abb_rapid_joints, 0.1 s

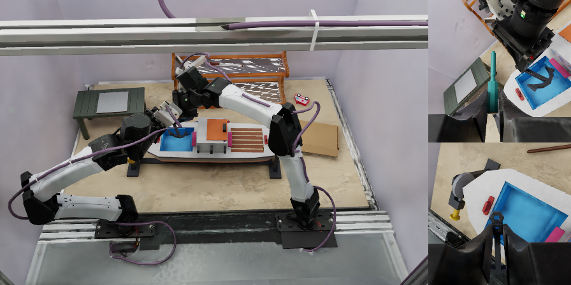R joints 53 115 114 -43 -1 38, 304 136 224, 42 58 -70, 38 -81 -45, 15. L joints -69 37 54 -30 -50 26, 201 180 338, 94 -31 -15, -34 -74 -58, 11. Camera -638 29 1172, 66 -2 -75, -4 -100 0
T_ROB_R: MoveAbsJ [52.9,115.1,114.3,-43.1,-1.0,37.6], vmax, fine, tool0;
T_ROB_R: g_MoveTo 15.0;
T_ROB_L: MoveAbsJ [-68.7,37.0,53.7,-29.6,-49.7,25.8], vmax, fine, tool0;
T_ROB_L: g_MoveTo 11.3;

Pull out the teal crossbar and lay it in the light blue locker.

T_ROB_R: MoveAbsJ [57.2,127.6,132.5,-57.8,12.8,34.6], vmax, fine, tool0;
T_ROB_R: g_MoveTo 0.0;
T_ROB_L: MoveAbsJ [-57.6,39.2,61.5,-48.0,-39.3,10.3], vmax, fine, tool0;
T_ROB_L: g_MoveTo 0.0;
